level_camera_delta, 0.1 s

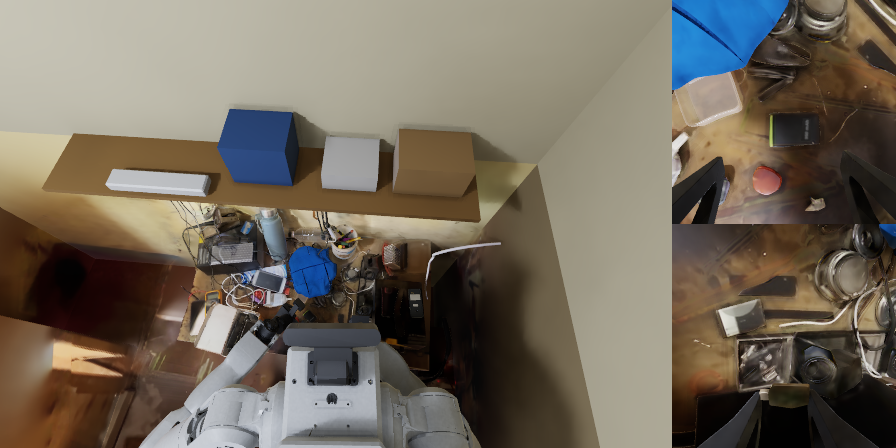R 53 1330 233, -11 93 36, 6 -35 93, 29. L -176 1375 282, 43 80 42, 70 -1 -71, 73. Camera 1477, -2 89 45, 100 2 0

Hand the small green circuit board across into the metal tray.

R512522509492507485471 L510536483498494503501
